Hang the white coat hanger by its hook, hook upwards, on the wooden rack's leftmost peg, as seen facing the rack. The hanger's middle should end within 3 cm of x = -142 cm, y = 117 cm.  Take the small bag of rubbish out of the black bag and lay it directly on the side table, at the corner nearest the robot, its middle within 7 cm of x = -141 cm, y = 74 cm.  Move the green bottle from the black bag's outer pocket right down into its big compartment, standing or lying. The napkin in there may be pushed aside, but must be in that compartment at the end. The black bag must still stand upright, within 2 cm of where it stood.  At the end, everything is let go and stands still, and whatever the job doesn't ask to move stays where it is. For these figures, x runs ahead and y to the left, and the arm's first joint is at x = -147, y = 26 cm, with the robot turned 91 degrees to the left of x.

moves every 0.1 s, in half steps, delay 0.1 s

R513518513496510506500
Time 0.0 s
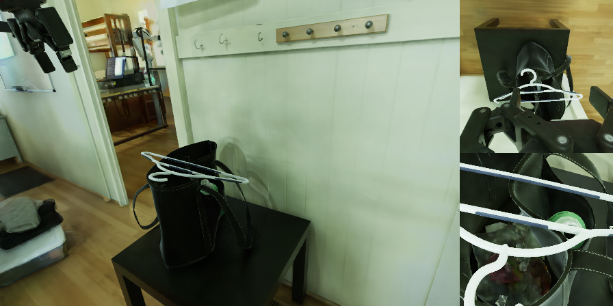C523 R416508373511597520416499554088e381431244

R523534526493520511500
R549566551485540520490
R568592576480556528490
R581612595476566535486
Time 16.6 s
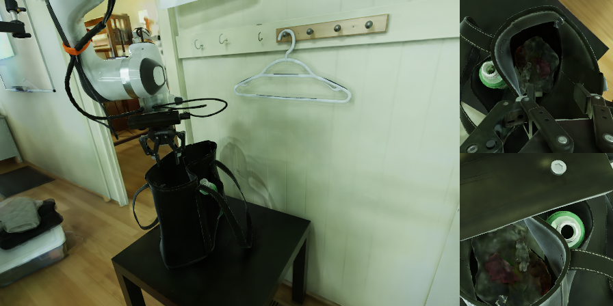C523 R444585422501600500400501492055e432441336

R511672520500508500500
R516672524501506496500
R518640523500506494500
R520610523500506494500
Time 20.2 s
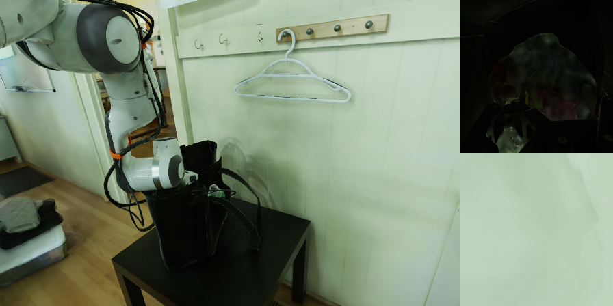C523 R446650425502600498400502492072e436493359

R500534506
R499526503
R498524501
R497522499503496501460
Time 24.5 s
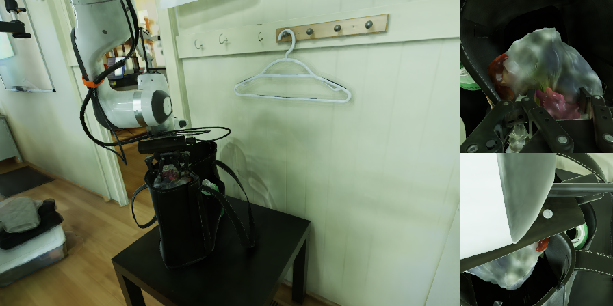C523 R444598427501600502401501487055e434451344

R504326435494496502490
R518352416494494502490
R548398378494490502490
R570434350496486499490
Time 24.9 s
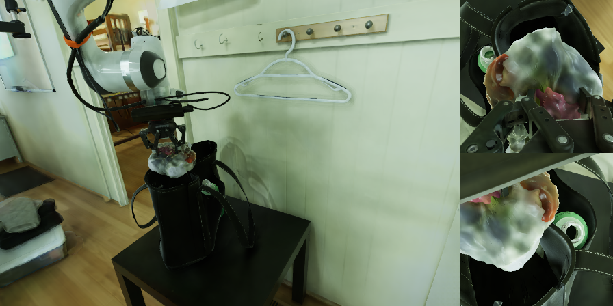C523 R446576424501600502401501484055e431438332

R586462330496482499490
R591474324497480499490
R590476328502480499490
R589476333504478499490
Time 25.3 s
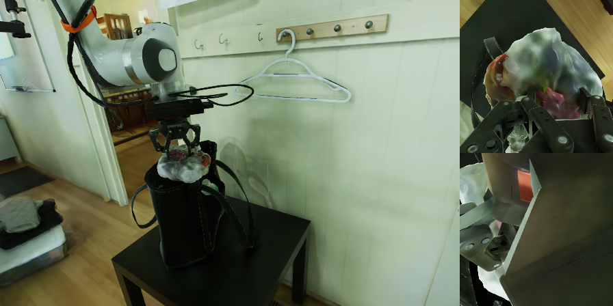C523 R461573403500600498403500475055e432431321

R588474335505478496490
R588474340504478494490
R576490356504482494490
R567508372504484494490
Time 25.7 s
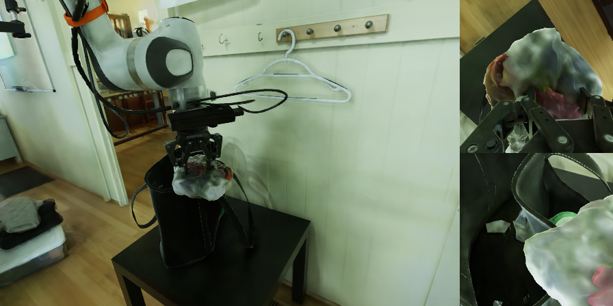C523 R477575381500600498407500464055e433427313

R546542404503488497490
R531570428503490497490
R513608464503492497490
R502638487504494499490
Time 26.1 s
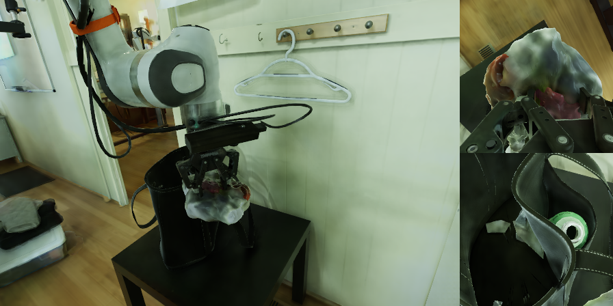C523 R485582366502600499409501459055e438429311

R494658502
R496668514
R501670523
R506670525
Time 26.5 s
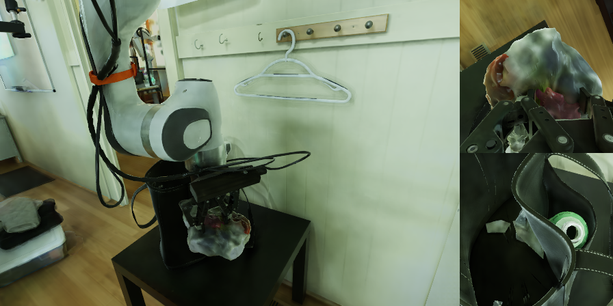C523 R484605363501600499410501456055e450442322

R509670527
R511670526
R511670526
R511670526503504497490
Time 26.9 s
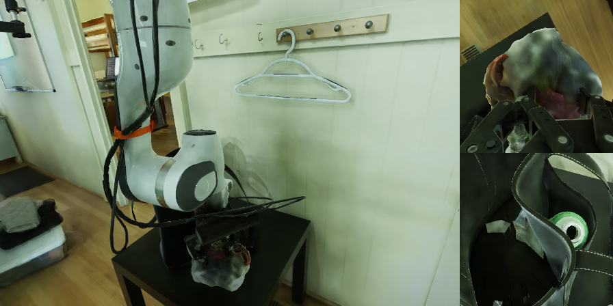C523 R483631365501600499410500456055e458464335

R513640525503504497490
R513610525503506497490
R514570523505506496490
R516538522505506496490
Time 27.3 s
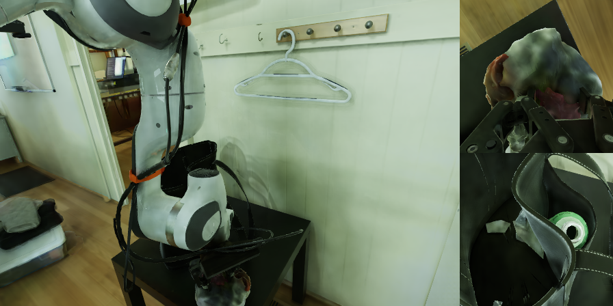C523 R482653365501600498411500455055e461484341

R515510520503506497490
R512498517503506497490
R510494516503506497490
R506494511502506499490
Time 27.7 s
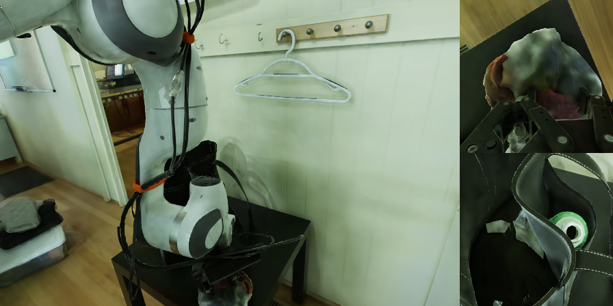C523 R483657367502600499411501455055e461489342

R506494511502508499490
R505494509502508499490
R503494509502506499490
R500496506
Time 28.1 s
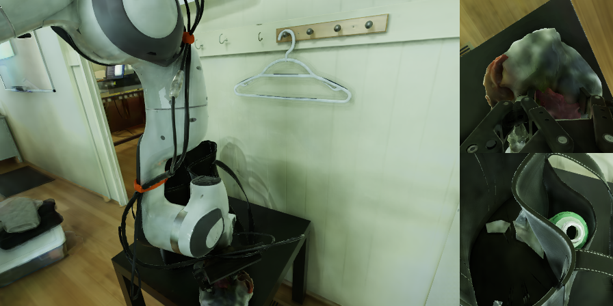C523 R484657368502600500410502456055e461489342

R499496503
R496496501
R496496501
R496496501
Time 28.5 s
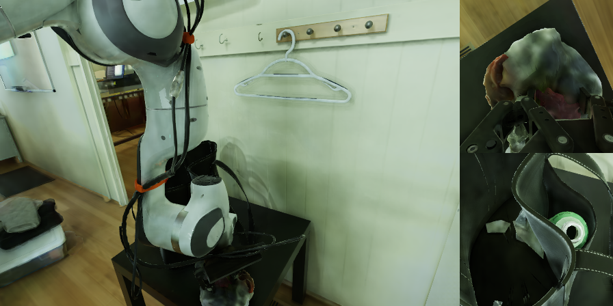C523 R484657368502600500410502457055e461490342

R496496501
R498496501
R497496499
R499496498
R499496498
R499496498
R499496498500500500515
R499494498500500500515
R499474496500500500515
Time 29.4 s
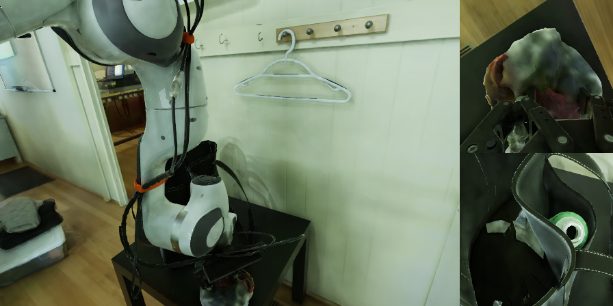C523 R484657368502600500410502457058e461489342

R498452494500500500509
R499412492
R501378489
R502350487499506503500
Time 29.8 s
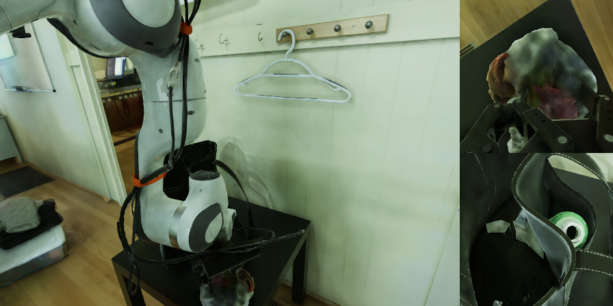C523 R484651369503600501410503458070e461484341

R500332481497512505500
R496318474495526510495
R494308468496536512495
R493300466496544514493
